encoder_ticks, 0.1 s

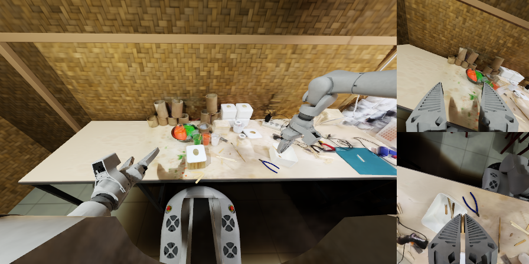R joints 33 -67 -120 -79 -102 74 -20, 322 -479 110, -2 0 -100, -27 96 0, 9. L joints 141 -18 -10 -166 -17 32 -10, 211 265 221, 92 1 -39, 15 -94 32, 119. Base. Camera -107 22 637, 75 -1 -66, 0 -100 1
2424,1291,688,1149,886,2889,1818,9,3652,1843,1939,154,1850,2410,1932,119,0,0,2048

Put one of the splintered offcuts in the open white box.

2433,1310,629,1245,751,2818,1643,9,3652,1843,1939,154,1850,2410,1932,119,0,0,2048
